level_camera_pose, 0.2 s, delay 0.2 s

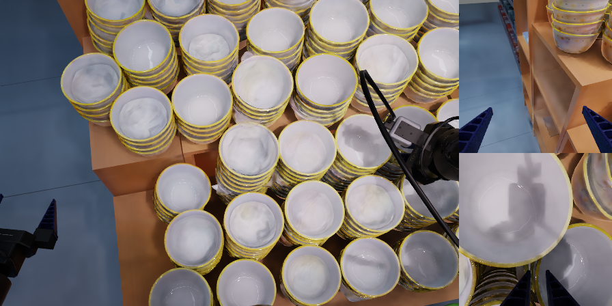R 354 803 346, -24 87 44, 49 -29 82, 19. L -389 787 233, 11 30 95, 99 -2 -10, 103. Camera 1023, 0 92 39, 100 0 0
R589701336476587544549471582019 L403697308511530595599498490103

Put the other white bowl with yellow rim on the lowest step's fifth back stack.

R591693332477587544549471582040
